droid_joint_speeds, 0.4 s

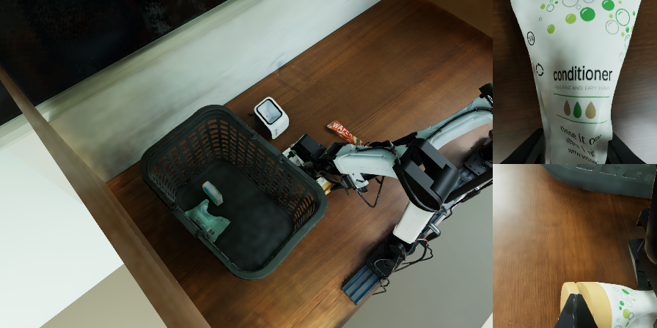R joints 62 124 72 17 -6 -27, 249 262 64, 29 78 -56, 94 -12 32, 0. L joints 8 102 55 -26 12 9, 354 266 23, 30 -18 -94, -6 -98 17, 39. Camera 121 720 1011, 35 -28 -89, -64 -77 -1

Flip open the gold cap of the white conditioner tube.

[0.01, 0.00, -0.01, 0.01, 0.00, 0.01, 1.00, 0.00, 0.00, 0.00, 0.00, 0.00, 0.00, 0.72]
